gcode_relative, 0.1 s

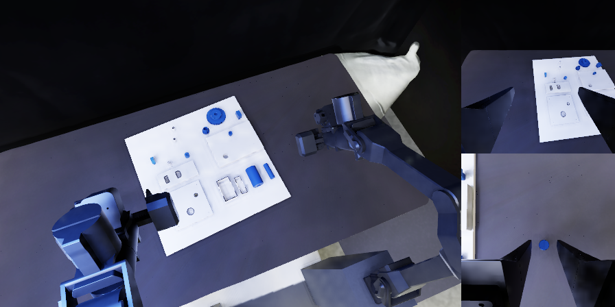R 422 -267 73, 51 -1 -86, -4 -100 -1, 34. L 352 245 276, 76 -2 -65, -2 -100 1, 86. Camera 172 98 799, 36 -13 -92, -35 -94 0

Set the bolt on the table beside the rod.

T1 G91 G1 X0.2 Y0.4 Z-0.3 A0.0 B0.0 C0.0 S35.2
T2 G91 G1 X0.0 Y0.0 Z0.0 A0.0 B0.0 C0.0 S86.0
